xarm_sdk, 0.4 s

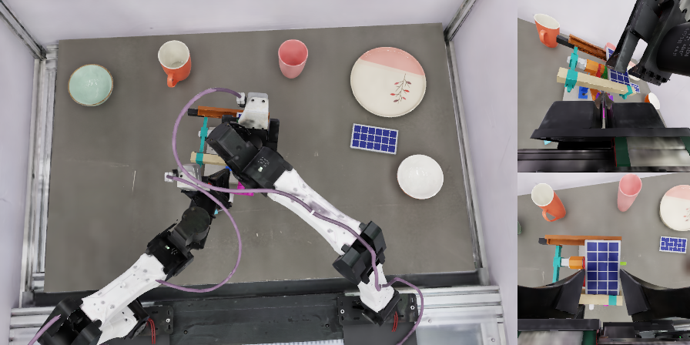R 395 -7 227, 74 -7 -67, -13 -99 -3, 69. L 319 56 211, 94 -30 -19, -17 -86 48, 0. Camera -14 -11 1441, 26 -1 -97, -5 -100 0
right.set_servo_cartesian([394.5, -7.3, 227.4, -177.0, -48.2, -9.5])
right.set_gripper_position(684)
left.set_servo_cartesian([318.8, 55.6, 211.1, 112.0, -58.8, 53.4])
left.set_gripper_position(0)

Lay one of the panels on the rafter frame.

right.set_servo_cartesian([393.8, -3.7, 214.7, -178.6, -46.2, -8.3])
right.set_gripper_position(283)
left.set_servo_cartesian([318.8, 55.6, 211.0, 112.0, -58.9, 53.4])
